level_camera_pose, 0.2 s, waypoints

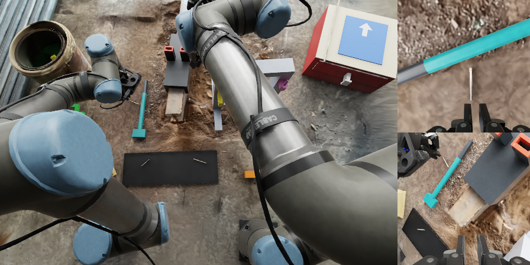R -34 579 398, -44 88 -20, 69 47 55, 17. L -348 804 397, -9 99 -6, -36 -9 -93, 12. Camera 831, -4 96 27, 100 4 0
R491645350456588480569547555017 L413701349491599494464491407012

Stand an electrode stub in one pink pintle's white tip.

R482643337441579484542547578017 L414707349491599493464491407012
